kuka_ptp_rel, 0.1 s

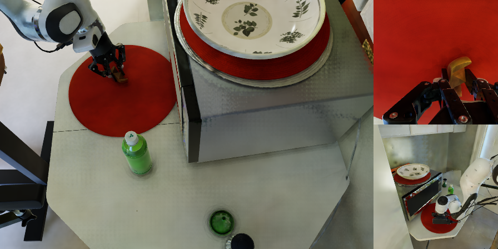R joints 19 32 -9 -125 -51 165 109, 572 104 22, 27 -21 -94, 75 66 6, 31. Camera 778 -551 917, 2 45 -89, 100 -5 0

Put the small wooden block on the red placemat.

PTP_REL {A1 -0.24, A2 -0.03, A3 0.23, A4 -0.03, A5 0.28, A6 -0.01, A7 -0.32}
GRIP(58.3)
